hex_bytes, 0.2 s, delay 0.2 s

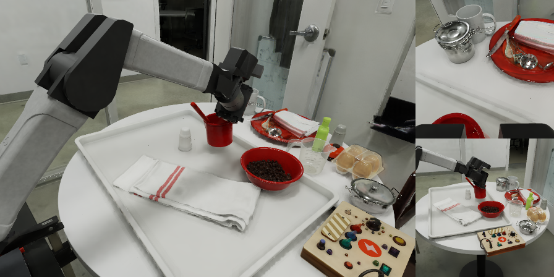R 84 326 670, 27 53 80, 90 16 -40, 4. Camera 449, 2 50 87, 100 -4 0

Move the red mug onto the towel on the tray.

7A18746AB77581984AFFF
